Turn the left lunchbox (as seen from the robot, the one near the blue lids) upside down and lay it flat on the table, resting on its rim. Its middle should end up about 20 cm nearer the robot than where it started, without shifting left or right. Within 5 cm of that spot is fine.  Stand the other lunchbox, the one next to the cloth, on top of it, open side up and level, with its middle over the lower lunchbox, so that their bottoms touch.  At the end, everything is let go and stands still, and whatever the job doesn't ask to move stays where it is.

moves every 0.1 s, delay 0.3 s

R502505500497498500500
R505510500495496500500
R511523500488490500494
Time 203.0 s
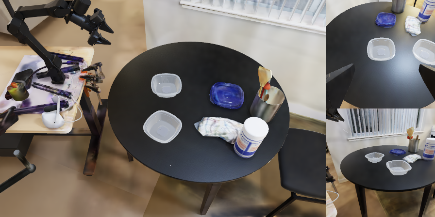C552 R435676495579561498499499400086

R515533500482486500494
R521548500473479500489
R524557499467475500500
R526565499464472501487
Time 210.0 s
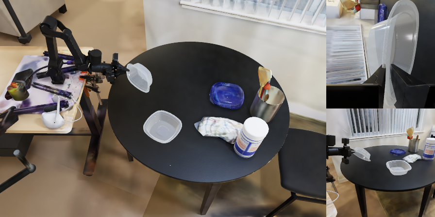C552 R450731495596525509475597496005

hold
hold
hold
R500501500
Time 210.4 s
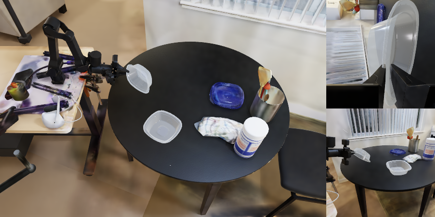C552 R450732495596525509475597498005

R499504501
R499507501
R498509500
R499510500
R498511500
R497509500501500501514
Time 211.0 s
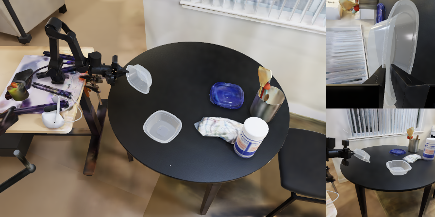C552 R450734495596525509475597498005

R496505500501500502505
R494506500500500505517
R491508500499500507505
R491509500497499508522
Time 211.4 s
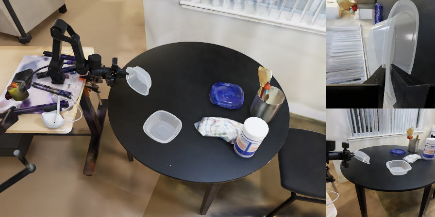C552 R449737495596525509475597498011

R491511500495498509512
R492512501494498509522
R493513501493498509512
R495514503492496508522
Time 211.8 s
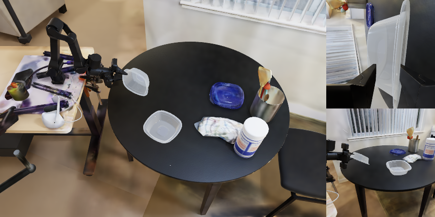C552 R445741495593536509464593494039

R496515503492496508512
R497515504492496508522
R497517504492496509512
R498517503493497508513
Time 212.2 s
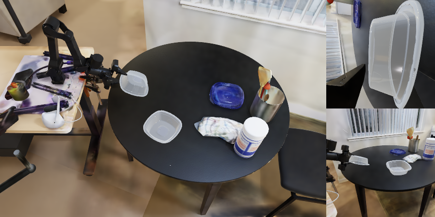C552 R443746496587548509454587483068

R499517502494497507500
R498516502496497505500
R496514501497498504500
R492509500498499503500
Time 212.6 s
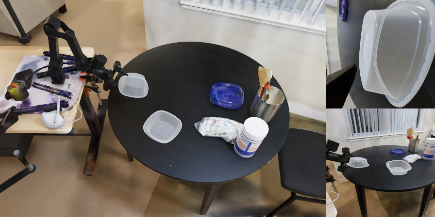C552 R441753497581558508445579473085

R489505500
R487502499
R487501499
R490500499
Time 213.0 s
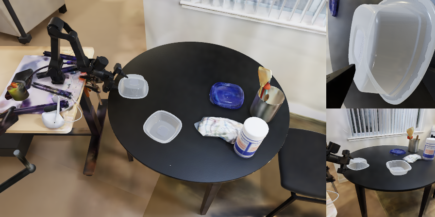C552 R438758498578562508443576469085

R493500499
R496499499
hold
hold
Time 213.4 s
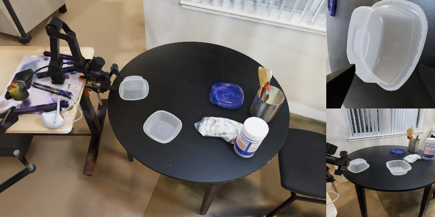C552 R434758497578562507443576469085

hold
hold
R502495499
R502491497
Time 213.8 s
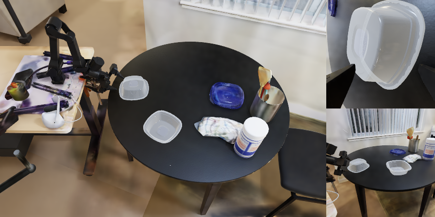C552 R434758497578562507443576469085

R508483487501506500500
R513479478502511500500
R522475464504518499489
R527476453505523500488
R533478445506527499487
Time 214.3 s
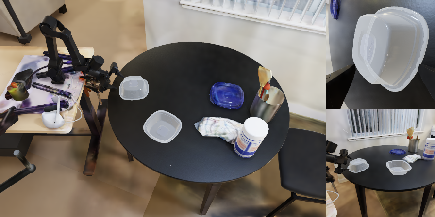C552 R437752493578562503441576474085

R535482442507528498500
R537487440506528497488
R538490441506527497500
R537496444506525497489
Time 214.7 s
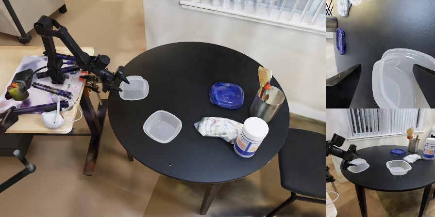C552 R447744475577562483437577497065

R536500447505522497500
R531506458503516498493
R526510468502512498500
R517511482501506499500
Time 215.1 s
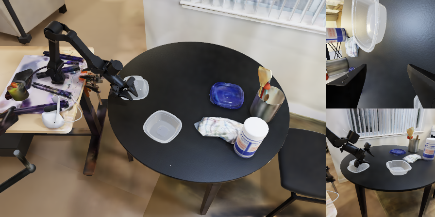C552 R464742449568562460445579528046

R511509489
R505504496
R502501499
hold
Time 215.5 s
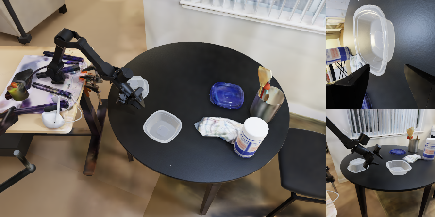C552 R472746440564561454450579535046

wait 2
R502502498
R504505496
R509511490501501500495
R513516486501501500495
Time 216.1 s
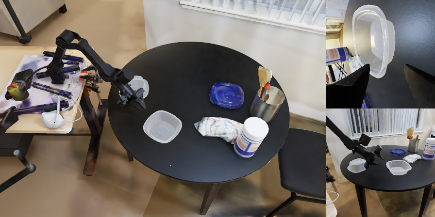C552 R472746439564561454450579535046

R515517486501500500491
R515516487
R514513489500500500493
R512511491
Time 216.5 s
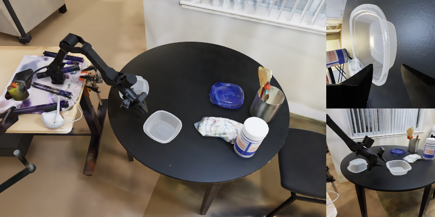C552 R477752435563562454450579536040

R509508494500500500495
R506506495
R503504497500500500469
R501502498500500500472
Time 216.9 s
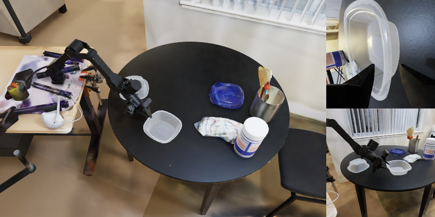C552 R481756432564562454450578537032

R499501500500500501485
R499502500500500501494
R499501500500500500494
R499502500500500500494
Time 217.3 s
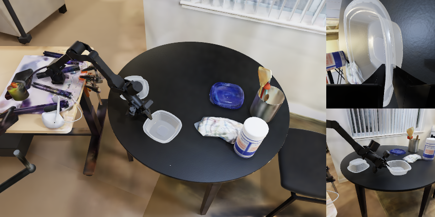C552 R483757430564562454450579536006

R499502500
hold
hold
hold
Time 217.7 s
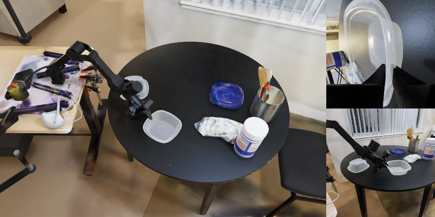C552 R483757431564561454450579536006

R500496501
R499491501
R494480507500497500494
R491471513500495500495
R480468526500490500495
R473467538499486499495
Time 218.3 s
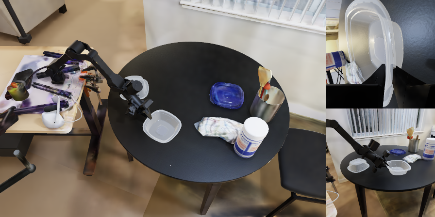C552 R481754431563562454449578536005

R465474548499482500495
R463476551500480500495
R460482554500479500495
R460486555500479499495
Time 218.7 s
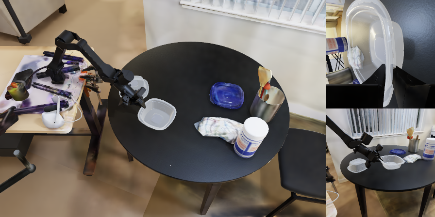C552 R471742445571562466444578526005

R459491556500479499495
R459492556500479499495
R461496554500480500495
R462498551500481500495
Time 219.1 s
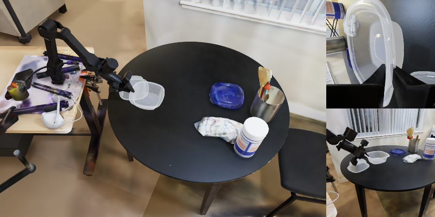C552 R455736467577562488439578509005

R469502542500484500495
R474505534500487499495
R485506521500492499495
R492506512500496499495
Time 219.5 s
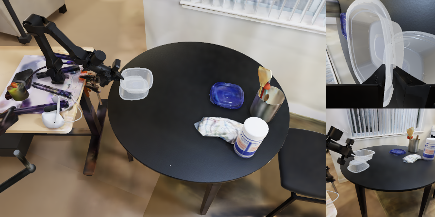C552 R442735485578562507438578495005

R498502504
hold
hold
hold
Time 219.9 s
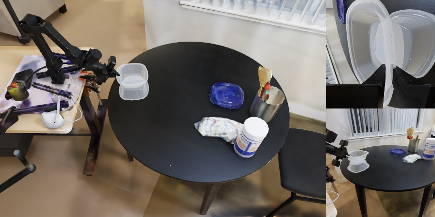C552 R436737493577561515440579488005

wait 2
R500501500
R500503500500500498495
R500508500
R500511500501500498495
R500511500
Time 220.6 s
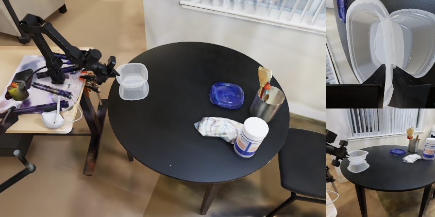C552 R436738493578561515441580488005

R499510501
R500507501
R500506500
R499504500
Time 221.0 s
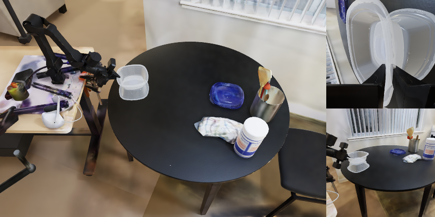C552 R436742493579559515442581488005

hold
hold
hold
hold
